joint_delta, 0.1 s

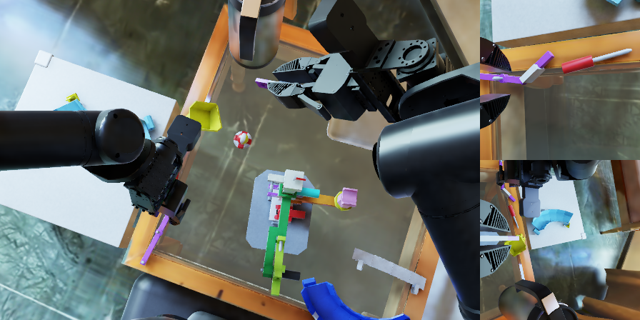R joints -30 -19 40 -110 11 63 69, 423 37 380, 3 68 -74, 98 -18 -13, 15. L joints -43 39 -95 -79 123 37 47, 212 180 73, -22 -1 -98, -10 -99 4, 26. Camera 172 16 1086, 18 6 -98, 31 -95 0

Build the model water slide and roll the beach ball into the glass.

R500500500500500500500485 L494481494529507522500500
